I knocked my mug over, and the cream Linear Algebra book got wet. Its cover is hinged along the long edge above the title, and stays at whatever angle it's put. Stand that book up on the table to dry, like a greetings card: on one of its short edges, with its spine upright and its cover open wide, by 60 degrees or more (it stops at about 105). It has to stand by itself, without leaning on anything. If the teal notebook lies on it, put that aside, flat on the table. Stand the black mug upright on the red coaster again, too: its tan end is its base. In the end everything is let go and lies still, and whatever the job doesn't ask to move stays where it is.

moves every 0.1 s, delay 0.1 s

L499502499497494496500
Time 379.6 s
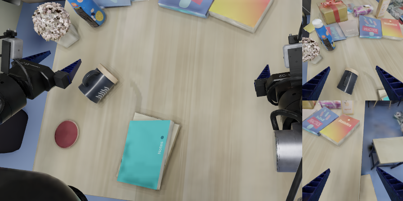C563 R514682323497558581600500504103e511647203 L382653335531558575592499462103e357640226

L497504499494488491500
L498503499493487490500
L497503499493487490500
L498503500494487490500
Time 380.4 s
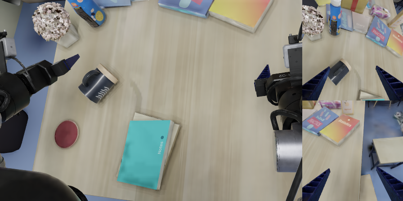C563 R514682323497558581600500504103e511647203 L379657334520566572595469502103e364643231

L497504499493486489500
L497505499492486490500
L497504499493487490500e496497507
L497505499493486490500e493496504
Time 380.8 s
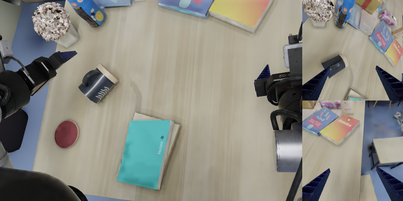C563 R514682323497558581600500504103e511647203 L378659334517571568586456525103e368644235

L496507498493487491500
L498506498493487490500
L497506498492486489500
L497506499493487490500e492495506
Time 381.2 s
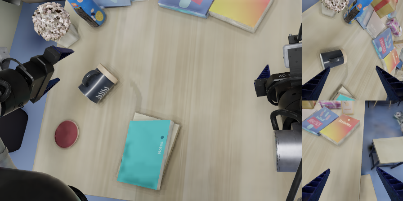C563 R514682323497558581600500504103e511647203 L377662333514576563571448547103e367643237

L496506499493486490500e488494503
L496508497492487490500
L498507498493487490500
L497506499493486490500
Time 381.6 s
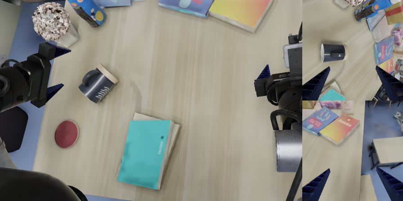C563 R514682323497558581600500504103e511647203 L375664332513581557551445566103e365642240

L496507498493487490500e490494503
L496506498493487490500e485493501
L495508497492487491500
L497508498492486490500
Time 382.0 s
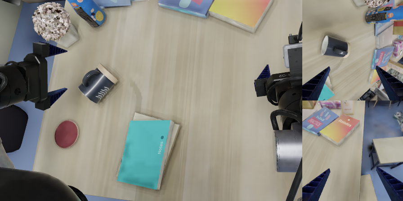C563 R514682323497558581600500504103e511647203 L373667331515585551528447580103e364640242

L496507498493486489500
L497507498493486489500e488494500
L497506498493486489500e483492499
L494509496492487491500
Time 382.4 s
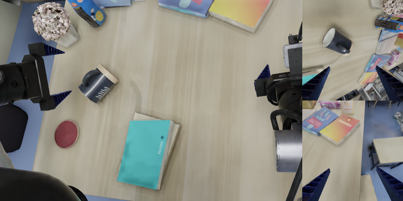C563 R514682323497558581600500504103e511647203 L372669331519587545501454589103e363639244

L496509497492487490500
L496507498493487489500
L497507498493486489500e488494498
L496508497492486490500e484492496
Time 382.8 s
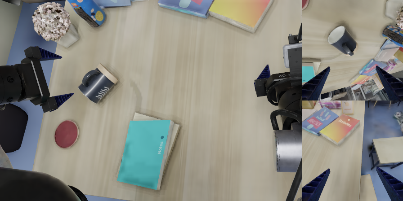C563 R514682323497558581600500504103e511647203 L371672330524589539477466591103e362638245

L494510495492487491500
L496509497492487490500
L496508498493486489500e492495499
L496508498493486489500e489494496
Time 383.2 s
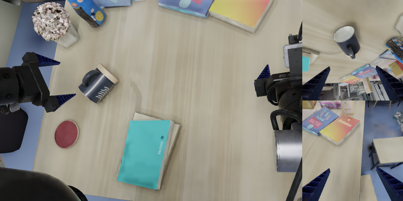C563 R514682323497558581600500504103e511647203 L369675329529589534454482587103e359637245

L493511495492487491500
L497518498493487490500
L500524501493487490500
L501518500495492494500e496498497
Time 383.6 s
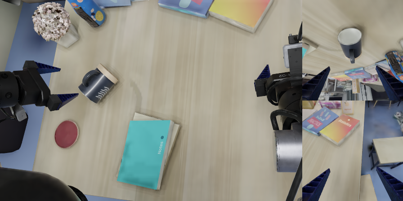C563 R514682323497558581600500504103e511647203 L367681328536588531436499577103e357636244

L501513501499497498500e493497496
L500516500
L503516500498499499500
L503512501
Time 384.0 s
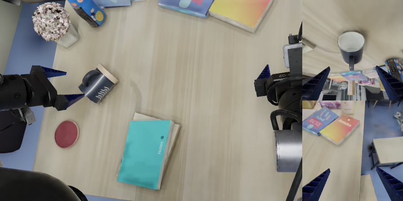C563 R514682323497558581600500504103e511647203 L368687328537587531432503573103e356636243

L503509502
L502508501
L502507500500499499500
L502506500
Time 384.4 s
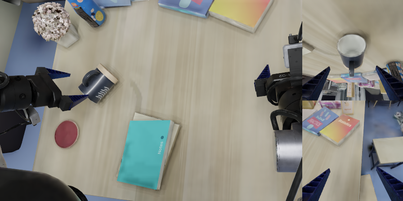C563 R514682323497558581600500504103e511647203 L368691329538588530432504573103e357636244

L501507500e498499500
L501507501e498498500
L500505499
L500502499
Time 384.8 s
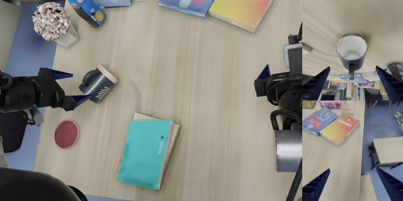C563 R514682323497558581600500504103e511647203 L369693329538587531431504572103e357636243

hold
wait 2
L506512505
L511521509499499500500
L515521508
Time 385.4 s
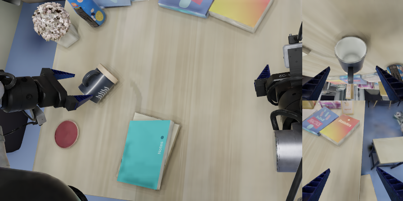C563 R514682323497558581600500504103e511647203 L370697330537587531431504572103e358637244

L509512506
L506510504
L505511505
L507511504
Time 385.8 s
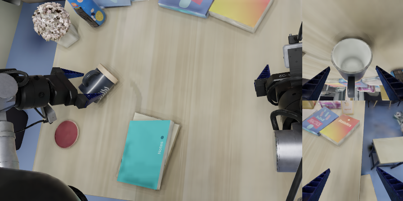C563 R514682323497558581600500504103e511647203 L373702333538588531430505572103e361637247

L506509503
L504507502
L503506502
L504505503
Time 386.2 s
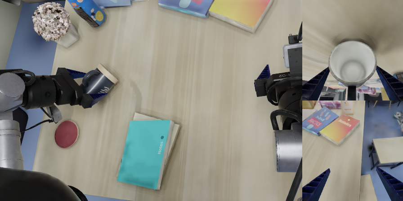C563 R514682323497558581600500504103e511647203 L375706334538588530430505572103e363637248

L504505502
L504505502
L503505502
L502502501
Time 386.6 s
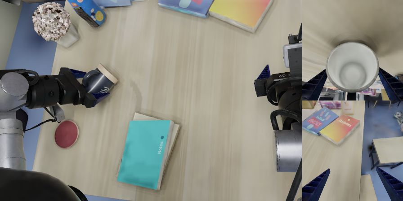C563 R514682323497558581600500504103e511647203 L376708335538588530430505572103e363637249

hold
hold
hold
L501500501500500500460
L501500500500500500460
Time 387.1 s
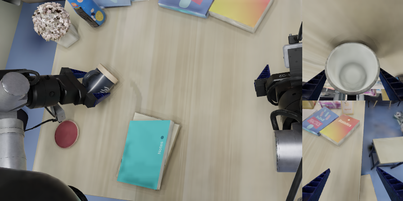C563 R514682323497558581600500504103e511647203 L376708335538588530430505572096e364637249

L501500500500500500460
L501500500500500500460
L501500500500500500460
L500500500500500500460
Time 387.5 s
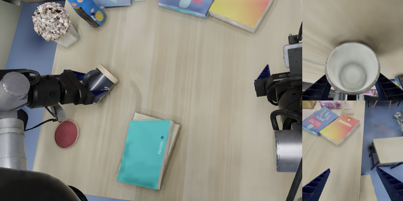C563 R514682323497558581600500504103e511647203 L376708335538588530430505572077e364637249

L499486500502504504490
L498472500503508508490
L496474502505511511490
L495485501506513513490
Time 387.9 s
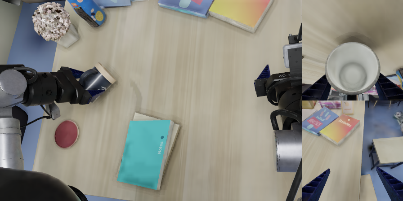C563 R514682323497558581600500504103e511647203 L376702334533589530436498577077e362637248

L496493497505513514490
L495493498505513514490
L495493498505513514490
L495493498505513514490
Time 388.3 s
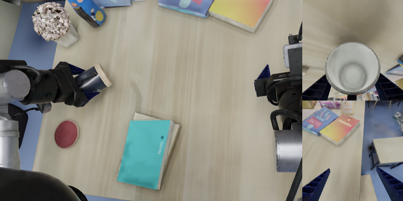C563 R514682323497558581600500504103e511647203 L374699333520593532454481587077e360637245

L496493498505513513490
L495494499505513513490
L494494499505513514490
L495494498506513514490
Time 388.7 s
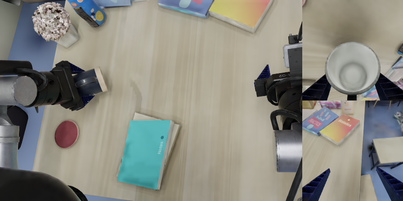C563 R514682323497558581600500504103e511647203 L372698332510593535474469591077e358637242

L495494497506514513490
L495494496505513513490
L494494496505513514490
L495494496505513514490
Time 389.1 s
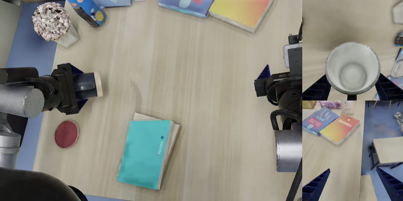C563 R514682323497558581600500504103e511647203 L369696330497591542503458591077e354636237

L494494496505513514490
L495494496505513513490
L497496498503508507490e499501491
L497497498503507507490e500501492
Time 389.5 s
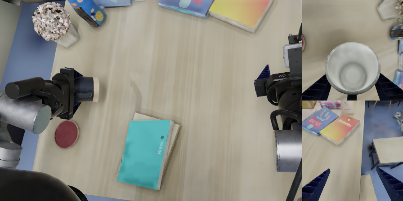C563 R514682323497558581600500504103e511647203 L367694328489587549527455585077e351635233

L495495499504508509490
L497496497503508508490
L497495498504508508490
L496495498504509509490
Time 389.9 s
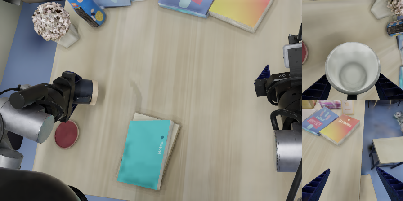C563 R514682323497558581600500504103e511647203 L366693327485583554541455579077e350635229

L496496497503509509490
L498497500502505505490
L500498501
L499497502
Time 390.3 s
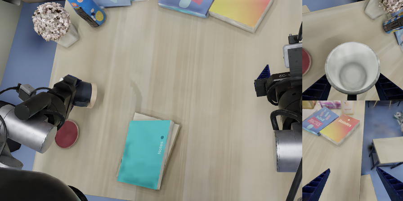C563 R514682323497558581600500504103e511647203 L365693326483580558552457574077e348633226

L499497502
L499498502
L499498502
L499498502
L499498501
hold
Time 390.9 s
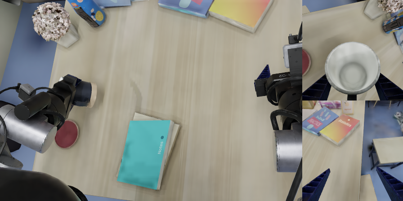C563 R514682323497558581600500504103e511647203 L364692326483579559552457574077e347633226

hold
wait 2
L494500493502505506490
L488500486504511512490
L488504480503512513490
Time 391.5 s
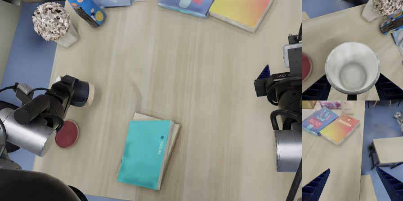C563 R514682323497558581600500504103e511647203 L362691325481576562559458569077e346632223

L488504481503512512490
L488503481504513512490
L487503480504512513490
L488504480503512513490
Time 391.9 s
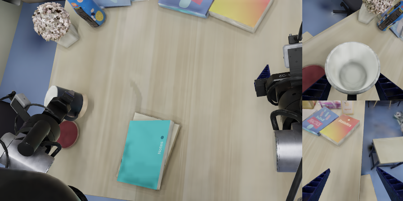C563 R514682323497558581600500504103e511647203 L356691318479567571578467553077e342626212

L488503481503512512490
L487504480503512512490
L485504479503512513490
L484504480503511513490e509494472
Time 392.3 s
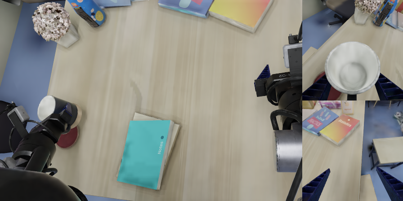C563 R514682323497558581600500504103e511647203 L351692312482558580592481535077e341622201

L485505480503511513490e514497472
L485511482503508510490
L486516484501505506490
L489515487501503504490
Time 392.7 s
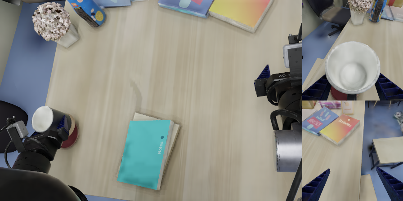C563 R514682323497558581600500504103e511647203 L346694305486550585598495519077e345621191

L491511490501503504490
L494511493
L495510496
L498508498
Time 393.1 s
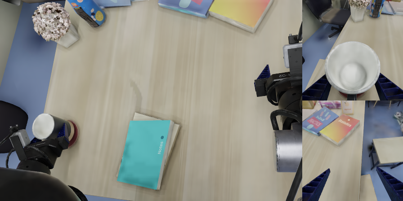C563 R514682323497558581600500504103e511647203 L343698302487549586599499515077e351623188

L499507498
L499507498500500501490
L499507499
L499507500
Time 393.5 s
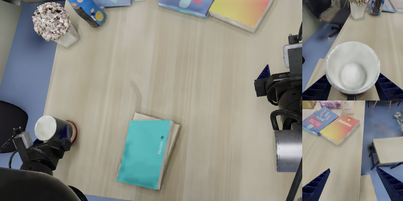C563 R514682323497558581600500504103e511647203 L343701301487549586599500515077e353626187

L499504500
L499502499
L500502499
L500502499
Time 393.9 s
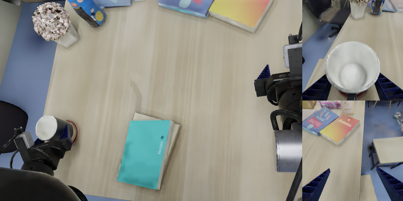C563 R514682323497558581600500504103e511647203 L343702302487548587599500515077e354627188

L500502499
L500502499
L500502499
L500502499
L500502499
L500502499
L500502499
L500502499
L500502499
L500502499
L500502498500500500514
L500501498500500500508
L500501499500500500525
L500499500500500500519
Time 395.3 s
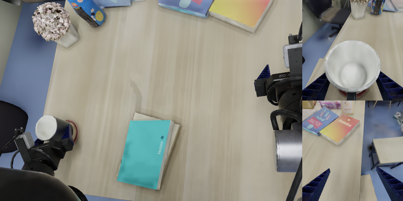C563 R514682323497558581600500504103e511647203 L343702301487548587599500515089e355627187

L502491487500500500510
L505482474
L505479466
L506477466
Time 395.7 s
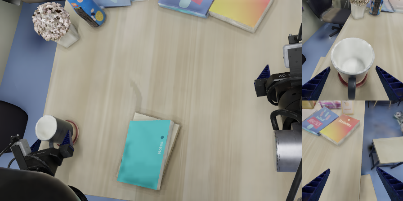C563 R514682323497558581600500504103e511647203 L344698294487548586599500515103e357622181

L506476465
L506475464
L503485478
L499495494
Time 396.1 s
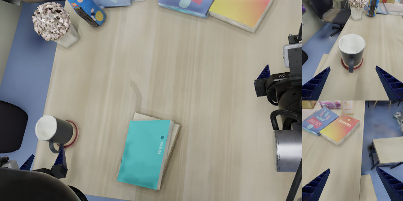C563 R514682323497558581600500504103e511647203 L346689280487549586599500515103e363613169

L500498501
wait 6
L501506496492502500495
L502512492485505500495
L507514491482507500492
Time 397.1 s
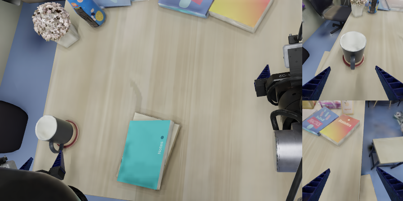C563 R514682323497558581600500504103e511647203 L346690279488555583599501513100e355607171

L509514491482506500494
L516511494483506500490
L520509495483506500493
L529505498483506499489
